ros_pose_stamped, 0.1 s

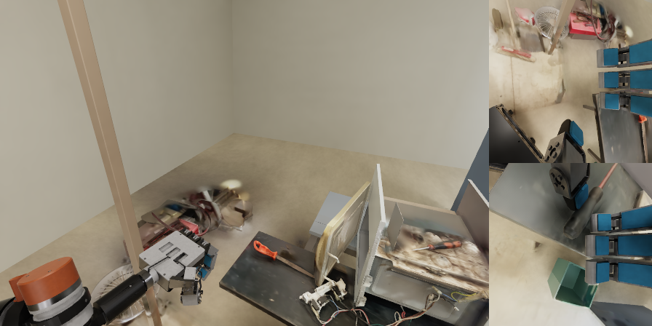R 317 -692 33, 2 7 -100, -78 62 2, 8, tips -99 -70 133, -90 -97 126, -56 -99 108, -31 -113 103. L 534 129 113, 5 9 -99, 100 -2 5, 41, tips -100 64 136, -102 120 137, -74 133 135, -44 142 127. Base. Camera 117 0 675, 90 1 -43, 1 -100 1
right_pose: {position: {x: 0.3175, y: -0.6921, z: 0.0326}, orientation: {x: -0.433, y: 0.901, z: 0.024, w: 0.025}}
right_gripper: {position: 0.0079}
right_thumb: {thumb_x: -0.0995, thumb_y: -0.0701, thumb_z: 0.1327}
right_index: {index_x: -0.0896, index_y: -0.0967, index_z: 0.1258}
right_middle: {middle_x: -0.0562, middle_y: -0.0987, middle_z: 0.1085}
right_ring: {ring_x: -0.0308, ring_y: -0.1131, ring_z: 0.1031}
left_pose: {position: {x: 0.5340, y: 0.1294, z: 0.1134}, orientation: {x: -0.714, y: -0.699, z: -0.050, w: 0.014}}
left_gripper: {position: 0.0409}
left_thumb: {thumb_x: -0.1004, thumb_y: 0.0643, thumb_z: 0.1364}
left_index: {index_x: -0.1019, index_y: 0.1197, index_z: 0.1372}
left_middle: {middle_x: -0.0739, middle_y: 0.1332, middle_z: 0.1348}
left_ring: {ring_x: -0.0436, ring_y: 0.1418, ring_z: 0.1271}
base: {forward: 0.0000, left: 0.0000, turn_left: 0.000}

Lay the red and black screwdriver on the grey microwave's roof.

right_pose: {position: {x: 0.3175, y: -0.6926, z: 0.0362}, orientation: {x: -0.434, y: 0.901, z: 0.024, w: 0.024}}
right_gripper: {position: 0.0071}
right_thumb: {thumb_x: -0.0991, thumb_y: -0.0698, thumb_z: 0.1329}
right_index: {index_x: -0.0897, index_y: -0.0968, index_z: 0.1259}
left_pose: {position: {x: 0.5339, y: 0.1293, z: 0.1134}, orientation: {x: -0.713, y: -0.699, z: -0.050, w: 0.014}}
left_thumb: {thumb_x: -0.0999, thumb_y: 0.0647, thumb_z: 0.1362}
left_index: {index_x: -0.1018, index_y: 0.1196, index_z: 0.1372}
left_middle: {middle_x: -0.0735, middle_y: 0.1325, middle_z: 0.1345}
left_ring: {ring_x: -0.0433, ring_y: 0.1413, ring_z: 0.1267}
base: {forward: 0.0001, left: 0.0000, turn_left: 0.000}
